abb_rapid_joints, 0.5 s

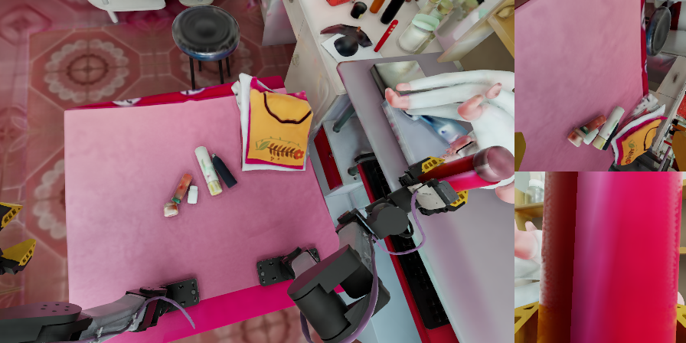R joints -64 74 23 79 8 -5, 132 -524 327, 25 -85 46, -96 -28 0, 66. L joints 66 100 88 -84 49 3, 235 408 204, 66 -38 -65, 61 -25 75, 93. Camera 87 -19 776, 29 -17 -94, -22 -97 11
T_ROB_R: MoveAbsJ [-64.5,73.8,22.8,79.1,8.3,-4.7], vmax, fine, tool0;
T_ROB_R: g_MoveTo 65.9;
T_ROB_L: MoveAbsJ [65.6,99.6,87.9,-84.5,48.8,3.2], vmax, fine, tool0;
T_ROB_L: g_MoveTo 93.0;

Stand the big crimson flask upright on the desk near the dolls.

T_ROB_R: MoveAbsJ [-64.6,76.4,21.4,82.5,8.1,-5.9], vmax, fine, tool0;
T_ROB_R: g_MoveTo 25.4;
